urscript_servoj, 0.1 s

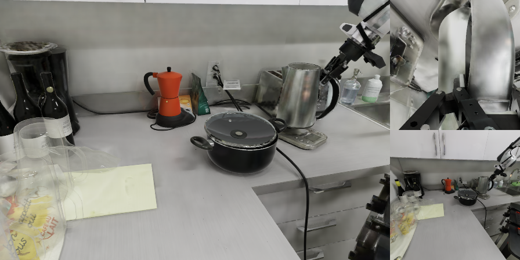R joints -57 20 11 -118 43 139 -104, 492 -386 237, 46 23 -85, -43 90 1, 43. Camera 256 654 515, 56 -69 -46, -77 -64 2
servoj([-0.9890, 0.3404, 0.1976, -2.0528, 0.7429, 2.4260, -1.8092])
rq_move(131)

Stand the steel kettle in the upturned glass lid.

servoj([-0.9926, 0.2730, 0.2005, -2.0848, 0.7582, 2.4159, -1.7855])
rq_move(249)
